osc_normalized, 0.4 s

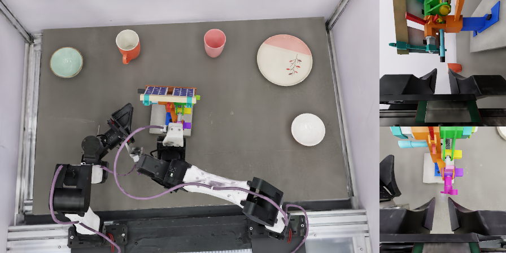R 271 35 136, 79 -8 -61, -11 -99 -2, 33. L 403 171 143, 64 -77 -2, -1 1 -100, 32. Camera -14 -11 1441, 26 -1 -97, -5 -100 0

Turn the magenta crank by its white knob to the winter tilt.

[-0.001, -0.001, 0.002, 0.003, 0.009, -0.004, 0.22, 0.000, 0.000, 0.000, 0.000, 0.000, 0.000, 0.25]
